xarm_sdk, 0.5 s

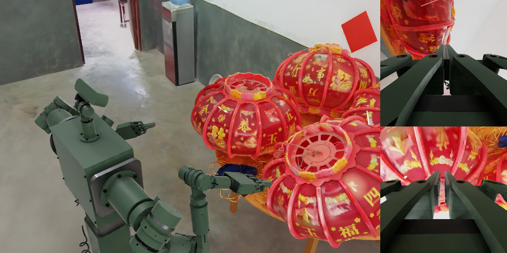R 570 -396 335, 88 -9 -47, 5 99 -10, 7. L 570 435 169, 61 -70 37, -32 21 92, 0. Base. Head 0 34. Camera -294 -1004 1298, 51 65 -56, 78 -62 0
right.set_servo_cartesian([569.7, -396.2, 334.8, -168.5, 61.4, -172.7])
right.set_gripper_position(66)
left.set_servo_cartesian([570.4, 434.7, 169.4, 68.1, -5.7, 43.2])
left.set_gripper_position(0)
base.move(0.0, 0.0, 0.0)
head.move(0.0, 33.7)

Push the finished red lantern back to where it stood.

right.set_servo_cartesian([569.2, -414.1, 313.9, -162.6, 63.6, -164.8])
right.set_gripper_position(61)
left.set_servo_cartesian([570.4, 434.6, 169.6, 68.2, -5.7, 43.2])
base.move(0.2, 0.1, 0.0)
